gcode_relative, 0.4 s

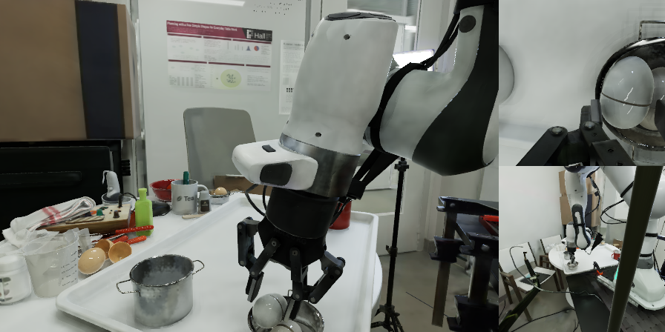R 441 183 72, 25 -2 -97, -97 5 -25, 46. Camera 330 511 309, 39 -90 -17, -92 -40 0

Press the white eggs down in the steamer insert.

G91 G1 X1.1 Y0.0 Z-0.5 A0.0 B0.0 C0.0 S46.3
